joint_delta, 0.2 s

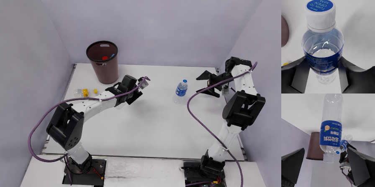R joints -17 121 115 -82 -31 81, 425 -309 185, 17 48 -86, -98 15 -11, 86. L joints -34 96 67 -18 -10 22, 383 103 127, 66 -22 -72, -64 -66 -38, 53. Camera -125 29 874, 57 0 -82, 3 -100 1

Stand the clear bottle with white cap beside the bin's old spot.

R500500500500500500499 L599396308849598411483
